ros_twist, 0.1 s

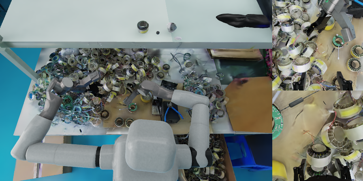R 490 65 71, 37 32 -87, 53 69 48, 69. L 397 252 243, 23 -61 -76, -94 -35 -1, 70. Camera -26 52 1165, 42 -2 -91, 0 -100 2

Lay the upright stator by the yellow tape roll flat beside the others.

right_twist: {linear: {x: 0.014, y: 0.015, z: -0.039}, angular: {x: 0.00, y: 0.00, z: 0.00}}
right_gripper: {position: 0.070}
left_twist: {linear: {x: 0.000, y: 0.000, z: 0.000}, angular: {x: 0.00, y: 0.00, z: 0.00}}
left_gripper: {position: 0.070}
